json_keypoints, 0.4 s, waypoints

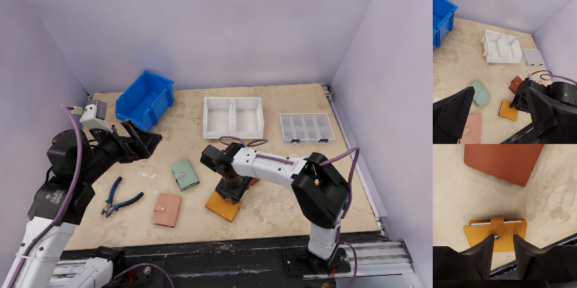R 211 -52 42, 9 -14 -99, -56 -82 6, 31. L 281 179 324, 85 -45 -26, -27 -81 52, 84. Camera -90 3 864, 54 -2 -84, -5 -100 -1
{"right": {"points": [200.4, -35.9, 160.4, 225.4, -31.3, 40.3, 196.5, -73.6, 43.7]}, "left": {"points": [179.0, 233.2, 355.6, 267.6, 137.2, 350.9, 295.2, 221.3, 296.7]}}

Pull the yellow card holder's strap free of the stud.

{"right": {"points": [209.6, -36.0, 166.6, 239.6, -26.6, 47.8, 209.4, -70.4, 48.6]}, "left": {"points": [179.0, 233.2, 355.7, 267.6, 137.2, 351.0, 295.2, 221.3, 296.9]}}
